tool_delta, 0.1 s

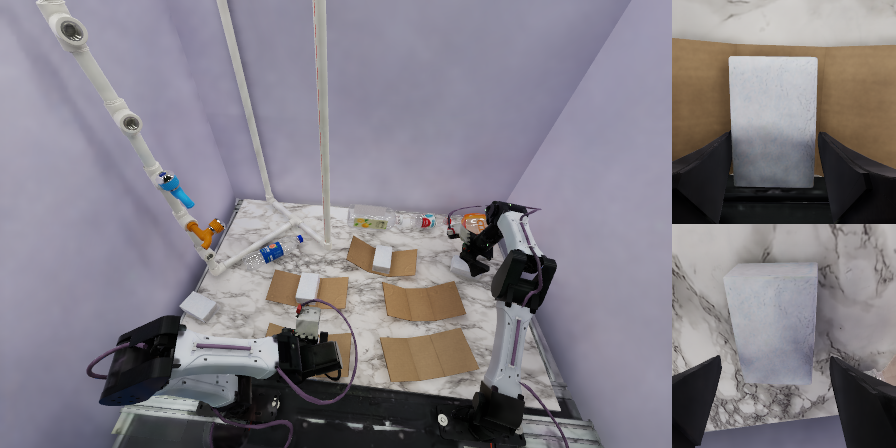R 504 800 568, -25 97 6, 39 4 92, 89. L -73 814 260, 3 79 61, 100 2 -8, 70. Camera 851, 1 73 69, 100 -2 0

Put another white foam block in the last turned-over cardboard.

R499499524497500499500 L511501485500501499507
